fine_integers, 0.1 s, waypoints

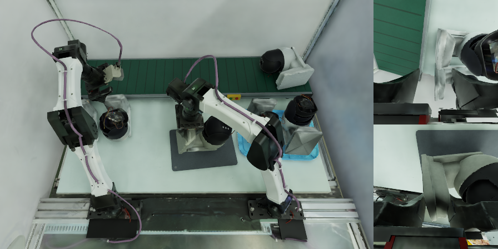R 253 21 163, 16 12 -98, 12 -99 -10, 43. L 437 379 186, 23 -30 -93, -96 -23 -16, 77. Camera -175 8 951, 51 2 -86, 1 -100 -2
25294,2123,16298,-30165,-1717,-2493,4267,43727,37911,18551,23243,-18856,5702,7685

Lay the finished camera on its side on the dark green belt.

29283,4145,22298,-27455,-2669,-5099,0,43706,37902,18521,23263,-18807,5619,7586
